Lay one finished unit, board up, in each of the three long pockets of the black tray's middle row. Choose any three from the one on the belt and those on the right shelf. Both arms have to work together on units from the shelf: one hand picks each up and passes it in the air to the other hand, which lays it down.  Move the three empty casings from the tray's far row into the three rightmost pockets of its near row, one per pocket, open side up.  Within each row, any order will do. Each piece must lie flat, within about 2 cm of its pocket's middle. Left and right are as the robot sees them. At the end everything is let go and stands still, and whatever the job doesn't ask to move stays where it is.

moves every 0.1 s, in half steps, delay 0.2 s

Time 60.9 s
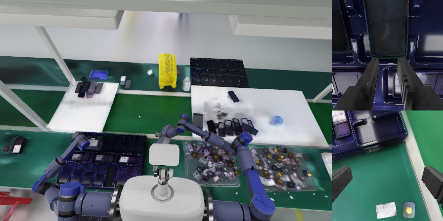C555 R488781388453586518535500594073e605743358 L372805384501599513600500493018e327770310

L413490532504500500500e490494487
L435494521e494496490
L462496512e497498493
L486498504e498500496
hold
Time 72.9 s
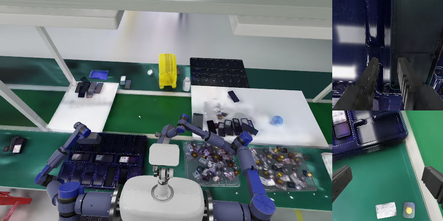C555 R488781388453586518535500594073e605743358 L369812392500600500600500499018e329766320

L500510500
L500508500
L500504500500500500482
L500500500500500500482
L500500500500500500493
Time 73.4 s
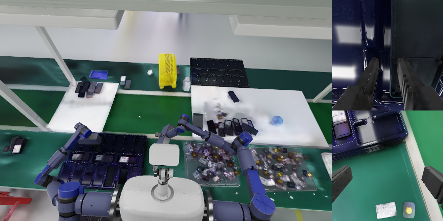C555 R488781388453586518535500594073e605743358 L369814393500600500600500499012e329767319

hold
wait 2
L500488500
L500476500
L500472500
L500474500
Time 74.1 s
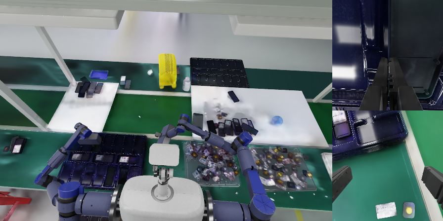C555 R488781388453586518535500594073e605743358 L369814392500600500600500499001e329767319

L500472500
L500472500
L501470502
L501472502
L500484500
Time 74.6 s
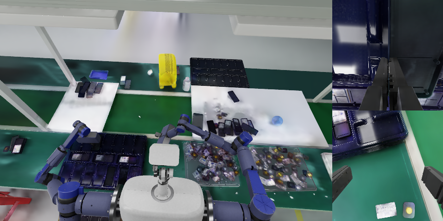C555 R488781388453586518535500594073e605743358 L369807392500600500600500499001e329765322

hold
hold
hold
L506502500e501500502
L524504496e507504506
L548502491e512506514
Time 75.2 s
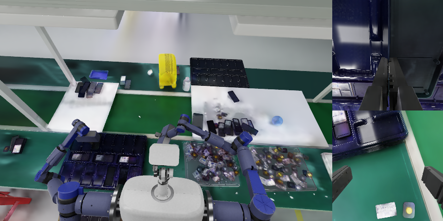C555 R488781388453586518535500594073e605743358 L369804392500600500600500499001e329765323

L574504485e520508522
L593506479e527510528
L608506468e533510534
L619504457e537510537
L625502446e543510541
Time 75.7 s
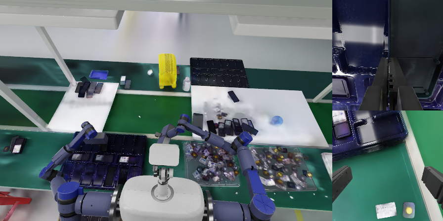C555 R488781388453586518535500594073e605743358 L387805388500600500600500500001e334766328

L625500435499504498500e547510541
L622500423e550510542
L614498414e552508541
L602496406502506499500e554506541
L589496402502506499500e553504539
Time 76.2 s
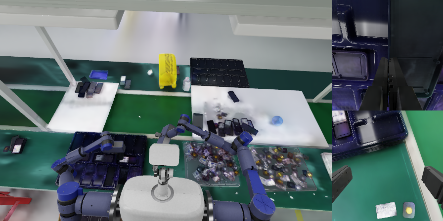C555 R488781388453586518535500594073e605743358 L419806371501600500600499500001e346769339

L574496402e555500538
L558494405500506500500e553500534
L545494410500506500500e550498531
L533496419e546496527
L521496431501504502500e540496523
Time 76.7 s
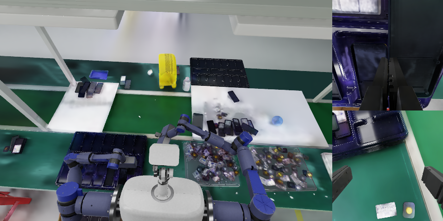C555 R488781388453586518535500594073e605743358 L439805345501600500600499497001e360769349

L514496444e533498517
L507498460e522498512
L503498477e511498506
L501500491e503500503
hold
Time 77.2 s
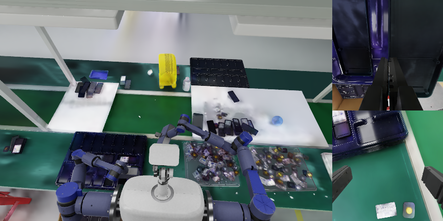C555 R488781388453586518535500594073e605743358 L443804330500600500600500495001e368769354

hold
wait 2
L500512500
L501524502500502500500
L499528503
L498528501
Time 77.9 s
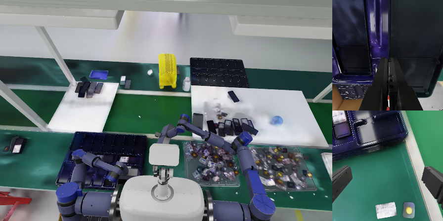C555 R488781388453586518535500594073e605743358 L444805330500600501600500494001e369769354

L498526501
L500522500
L500522500
L499518498e495518483
L499512498e498518484
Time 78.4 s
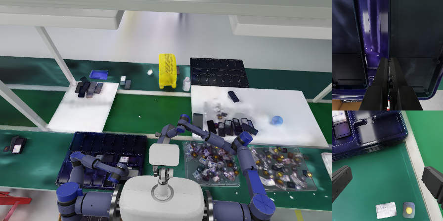C555 R488781388453586518535500594073e605743358 L444812330500600501600500494001e365771350

L499508498
L500506500
L504504500500500500514
L506502500500500500509
L504488500
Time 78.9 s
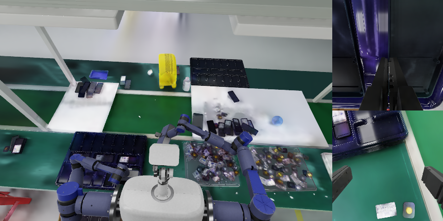C555 R488781388453586518535500594073e605743358 L444814330500600501600500494004e365773348

L500476500
L500476500e514504503
L501476502500500500540e515502505
L502474499500500500540
L502472499500500500538
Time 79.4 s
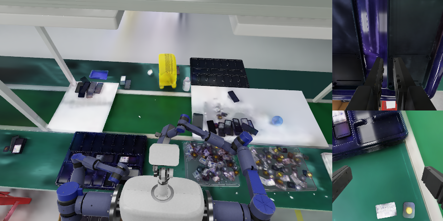C555 R488781388453586518535500594073e605743358 L444811330500600500600500494016e367773349

L500470500500500500521
L500470500500500500505
L501472502
L501478502e504472524
L500488500e499476518
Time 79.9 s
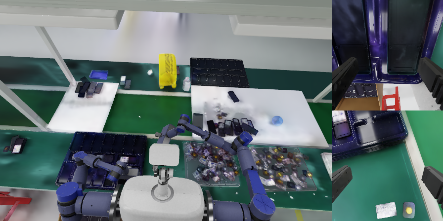C555 R488781388453586518535500594073e605743358 L444804330500600500600500494060e371772352

L501496502
hold
hold
hold
hold
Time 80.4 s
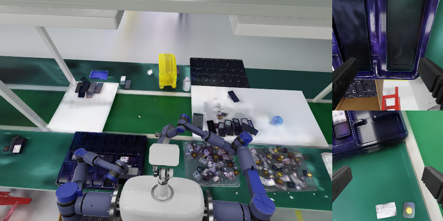C555 R488781388453586518535500594073e605743358 L444801330500600501600500494060e372768355

hold
hold
hold
hold
hold
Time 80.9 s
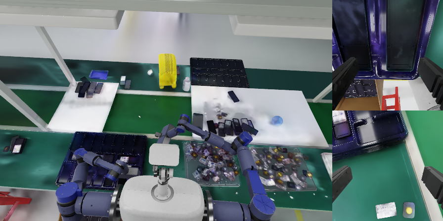C555 R488781388453586518535500594073e605743358 L444801330500600501600500494060e372768355

hold
hold
hold
hold
hold
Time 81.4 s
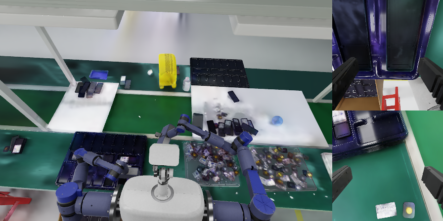C555 R488781388453586518535500594073e605743358 L444801330500600501600500494060e372768355

done
